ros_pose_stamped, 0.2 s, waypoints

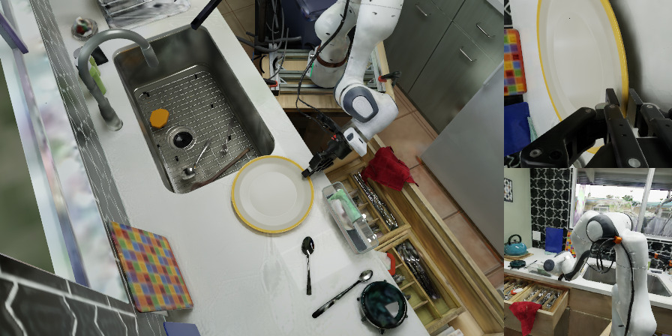R 584 -151 280, 43 -72 -55, -26 48 -84, 16. Camera 1115 -334 1382, -45 0 -89, -1 100 0
pose: {position: {x: 0.5842, y: -0.1507, z: 0.2804}, orientation: {x: -0.224, y: 0.851, z: -0.455, w: 0.133}}
gripper: {position: 0.0156}

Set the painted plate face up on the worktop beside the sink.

pose: {position: {x: 0.5912, y: -0.1629, z: 0.2774}, orientation: {x: -0.224, y: 0.882, z: -0.402, w: 0.104}}
gripper: {position: 0.0222}
